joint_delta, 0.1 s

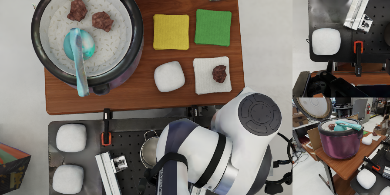R joints -37 -16 14 -164 -1 141 -27, 288 -146 149, -15 -2 -99, -7 100 -1, 87. Camera 328 50 1003, 7 -2 -100, 0 -100 2

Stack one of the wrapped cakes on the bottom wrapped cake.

R450605483538430546494499
